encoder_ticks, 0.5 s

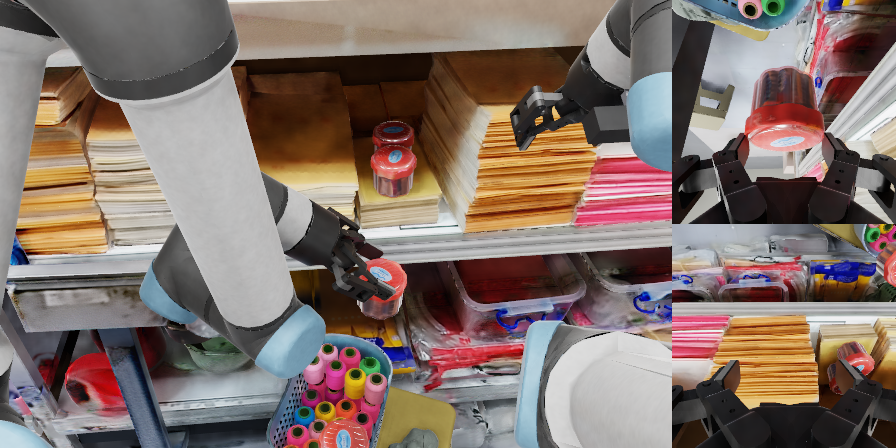R joints -202 -131 142 -128 -81 163, 347 -262 253, 47 -2 -88, 4 100 0, 85. L joints -229 -60 140 -211 -117 -150, 345 -49 60, 4 -74 -67, 100 3 3, 64. Camera -204 88 625, 75 -11 -65, -14 -99 0
-249,558,3660,596,1126,3902,85,-556,1360,3646,-348,717,347,64

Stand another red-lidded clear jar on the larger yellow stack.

-249,558,3660,596,1126,3902,85,-784,1169,3708,-254,1399,-311,24
